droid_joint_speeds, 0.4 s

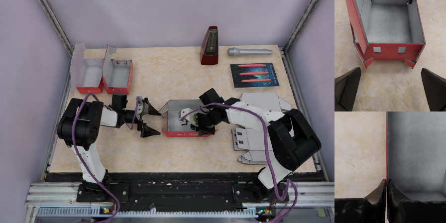R joints 34 93 54 -31 -25 -52, 242 -84 48, 0 53 -85, 100 0 0, 2. L joints -10 108 39 21 75 46, 291 95 47, 0 -98 -19, -100 0 3, 89. Camera -165 19 969, 49 3 -87, 0 -100 -4

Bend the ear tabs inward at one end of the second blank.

[0.00, 0.00, 0.00, 0.00, 0.00, 0.00, 1.00, -0.01, 0.06, -0.12, 0.42, -0.06, -0.24, 0.00]
